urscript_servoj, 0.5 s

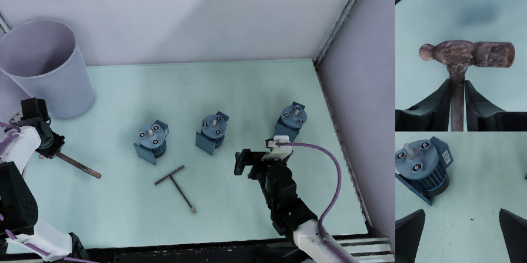R joints 27 57 22 17 15 16, 310 -186 147, 94 18 -29, 14 -98 -17, 90. L joints 19 99 64 -35 -20 -42, 327 453 56, 21 41 -89, 90 -43 2, 16. Camera -41 -21 926, 47 0 -88, 4 -100 2
servoj([0.4686, 0.9985, 0.3803, 0.3004, 0.2661, 0.2779]) # right
rq_move(0) # right
servoj([0.3262, 1.7245, 1.1162, -0.6070, -0.3405, -0.7302]) # left
rq_move(209) # left

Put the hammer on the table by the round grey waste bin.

servoj([0.3463, 1.8185, 1.1988, -0.5256, -0.4034, -0.8557]) # left
rq_move(255) # left
